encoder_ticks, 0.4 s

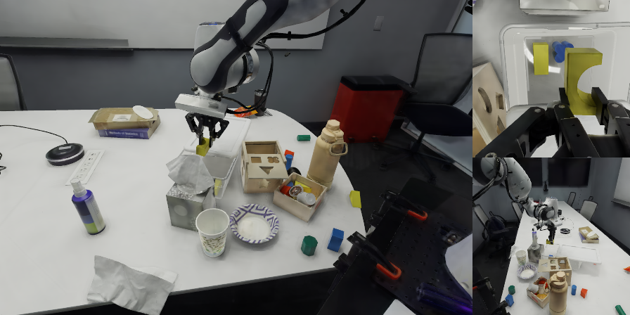R joints 6 45 2 -91 2 141 62, 710 95 198, 7 6 -100, 85 52 9, 30. Camera 172 513 609, 57 -59 -57, -71 -71 3
2112,2559,2066,1010,2074,3656,2758,30

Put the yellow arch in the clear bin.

2151,2721,2041,1158,2053,3698,2800,0
